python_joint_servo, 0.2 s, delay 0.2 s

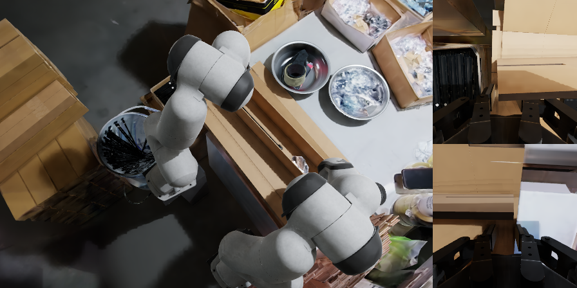R joints 19 15 -21 -151 34 162 -80, 408 -258 -2, 0 8 -100, 4 -100 -8, 28. L joints -13 19 32 -147 -40 157 9, 390 392 -3, 0 -8 -100, 3 -100 8, 30. Camera -32 -59 1249, 16 21 -96, 79 -62 0
right.servo_j([0.340, 0.261, -0.363, -2.636, 0.594, 2.831, -1.404])
right.gripper.move(0.028)
left.servo_j([-0.224, 0.333, 0.561, -2.557, -0.690, 2.737, 0.153])
left.gripper.move(0.030)

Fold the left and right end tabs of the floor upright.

right.servo_j([0.366, 0.211, -0.387, -2.648, 0.553, 2.793, -1.358])
left.servo_j([-0.260, 0.287, 0.596, -2.571, -0.634, 2.700, 0.096])
